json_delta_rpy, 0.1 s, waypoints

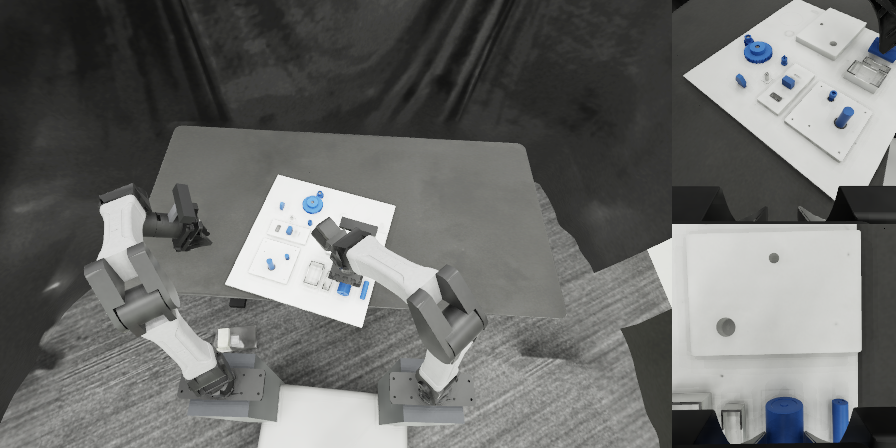R 250 -41 38, 29 -9 -95, -29 -96 0, 29. L 332 322 106, 30 -70 -65, -92 -39 1, 26. Camera -92 -14 961, 49 0 -87, 2 -100 1

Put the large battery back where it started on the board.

{"right": {"position": {"x": 0.0, "y": 0.0, "z": 0.1}, "rotation": {"roll": 0.2, "pitch": -0.2, "yaw": 0.6}, "grip": 0.61}, "left": {"position": {"x": 0.2, "y": -0.4, "z": 0.2}, "rotation": {"roll": -0.1, "pitch": 0.1, "yaw": 0.3}}}
